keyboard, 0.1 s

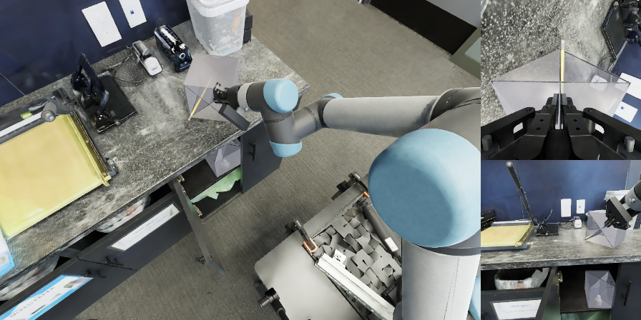R -69 639 535, -58 64 50, -68 -72 14, 3. Camera 1147, 0 89 45, 100 0 0

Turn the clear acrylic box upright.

> f1 x3
